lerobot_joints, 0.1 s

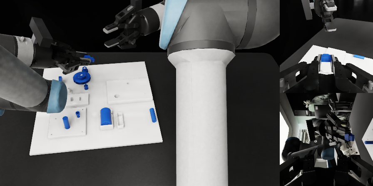R joints -183 -40 54 -14 -39 -90, 571 43 246, -58 82 0, 0 0 -100, 38. L joints -189 -70 127 -197 -134 38, 544 127 190, 43 -77 -47, -89 -44 -10, 19. Camera -119 4 697, 71 -5 -70, -6 -100 1
{"right_j1.pos": -183.5, "right_j2.pos": -40.1, "right_j3.pos": 53.9, "right_j4.pos": -14.1, "right_j5.pos": -38.6, "right_j6.pos": -89.8, "right_grip.pos": 44, "left_j1.pos": -189.2, "left_j2.pos": -69.7, "left_j3.pos": 127.4, "left_j4.pos": -196.6, "left_j5.pos": -133.8, "left_j6.pos": 37.9, "left_grip.pos": 23}

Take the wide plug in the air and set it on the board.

{"right_j1.pos": -183.5, "right_j2.pos": -40.1, "right_j3.pos": 53.9, "right_j4.pos": -14.1, "right_j5.pos": -38.6, "right_j6.pos": -89.8, "right_grip.pos": 44, "left_j1.pos": -189.3, "left_j2.pos": -64.5, "left_j3.pos": 127.9, "left_j4.pos": -215.7, "left_j5.pos": -136.7, "left_j6.pos": 25.3, "left_grip.pos": 0}
